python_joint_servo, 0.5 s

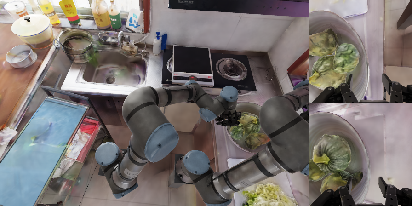R joints -146 -121 -77 -90 101 -58, 270 -772 142, 0 35 -94, 0 -94 -35, 61. L joints -142 -114 -96 -44 78 126, 269 -433 140, 0 -33 -94, 1 94 -33, 65. Camera -188 -9 1055, 51 2 -86, 8 -100 2
right.servo_j([-2.553, -2.116, -1.338, -1.562, 1.765, -1.016])
right.gripper.move(0.061)
left.servo_j([-2.475, -1.994, -1.679, -0.765, 1.363, 2.204])
left.gripper.move(0.065)

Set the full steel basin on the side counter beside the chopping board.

right.servo_j([-2.554, -2.079, -1.225, -1.707, 1.764, -1.016])
right.gripper.move(0.088)
left.servo_j([-2.473, -1.924, -1.601, -0.910, 1.362, 2.206])
left.gripper.move(0.087)
